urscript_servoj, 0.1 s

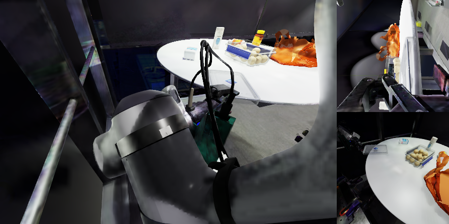R joints 57 61 -11 -79 -41 66 56, 460 198 13, -1 -100 0, -2 0 -100, 60. Camera 300 522 226, 63 -44 -64, -54 -84 4
servoj([0.9871, 1.0729, -0.1871, -1.3820, -0.7178, 1.1466, 0.9846])
rq_move(81)

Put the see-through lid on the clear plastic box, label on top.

servoj([0.9842, 1.0334, -0.1938, -1.4580, -0.7254, 1.2038, 1.0198])
